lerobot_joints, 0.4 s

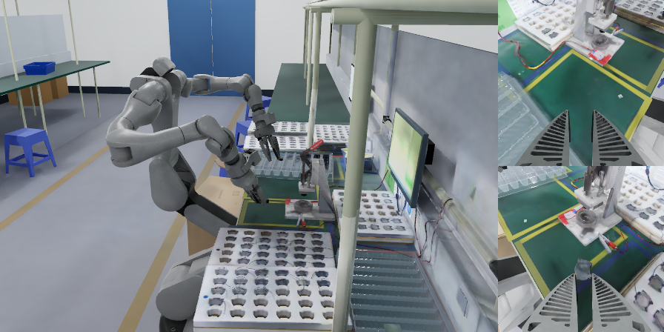R joints -113 -73 29 -134 47 -62 36, 419 -246 120, 37 41 -83, 78 -63 3, 25. L joints 97 82 -15 -130 -61 62 -28, 445 238 132, 35 -40 -85, -77 -64 -2, 40. Camera 539 -1765 818, -10 93 -34, 99 11 0
{"right_j1.pos": -112.6, "right_j2.pos": -72.9, "right_j3.pos": 29.2, "right_j4.pos": -134.0, "right_j5.pos": 47.5, "right_j6.pos": -61.9, "right_j7.pos": 36.2, "right_grip.pos": 21, "left_j1.pos": 96.7, "left_j2.pos": 81.6, "left_j3.pos": -15.2, "left_j4.pos": -129.6, "left_j5.pos": -60.7, "left_j6.pos": 62.4, "left_j7.pos": -28.2, "left_grip.pos": 33}

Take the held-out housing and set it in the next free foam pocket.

{"right_j1.pos": -121.3, "right_j2.pos": -62.6, "right_j3.pos": 40.2, "right_j4.pos": -136.3, "right_j5.pos": 44.9, "right_j6.pos": -69.1, "right_j7.pos": 34.6, "right_grip.pos": 18, "left_j1.pos": 105.2, "left_j2.pos": 72.6, "left_j3.pos": -27.1, "left_j4.pos": -128.4, "left_j5.pos": -57.7, "left_j6.pos": 71.6, "left_j7.pos": -25.9, "left_grip.pos": 34}
